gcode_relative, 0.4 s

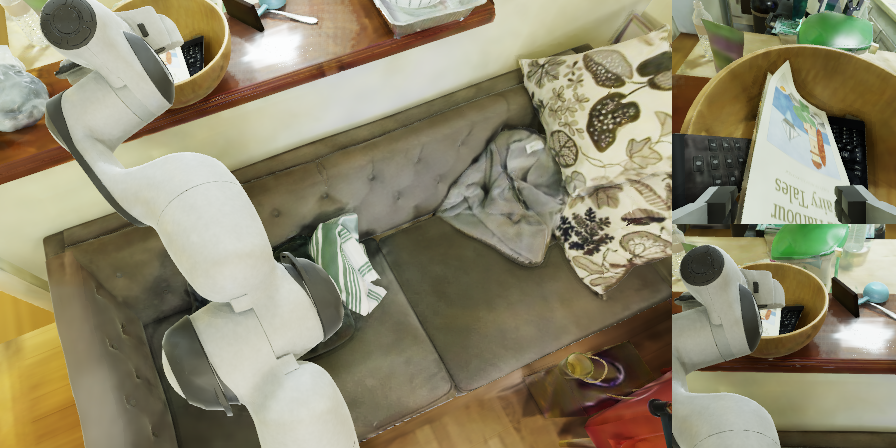R 683 469 913, 56 22 -80, 52 -84 13, 55. Camera 115 19 1526, 42 5 -91, 13 -99 0

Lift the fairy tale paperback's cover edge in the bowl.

G91 G1 X3.7 Y-5.8 Z2.1 A1.0 B-1.8 C0.7 S56.2
